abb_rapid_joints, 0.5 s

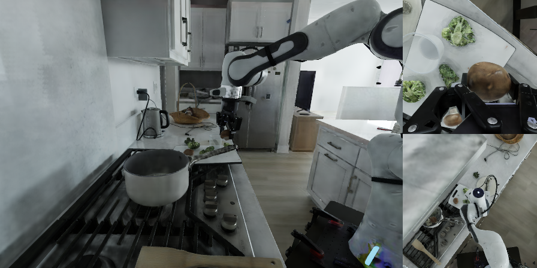R joints 36 4 -29 -113 4 117 -77, 565 83 158, 2 4 -100, -99 17 -1, 57. Camera 50 744 421, 68 -67 -30, -69 -72 2
MoveAbsJ [36.3,3.7,-29.3,-113.1,4.4,117.4,-76.7], vmax, fine, tool0;
g_MoveTo 56.7;

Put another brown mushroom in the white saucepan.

MoveAbsJ [36.8,4.8,-29.3,-110.4,2.4,114.1,-73.8], vmax, fine, tool0;
g_MoveTo 56.4;
